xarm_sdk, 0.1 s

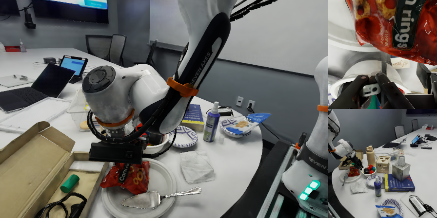R 475 299 50, 27 -39 -88, 77 64 -5, 50. Camera 75 565 446, 63 -65 -43, -70 -71 6
arm.set_servo_cartesian([475.0, 298.9, 50.3, -176.9, 27.9, 131.3])
arm.set_gripper_position(478)

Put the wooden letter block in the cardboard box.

arm.set_servo_cartesian([482.1, 296.5, 35.4, -177.1, 27.8, 130.8])
arm.set_gripper_position(475)
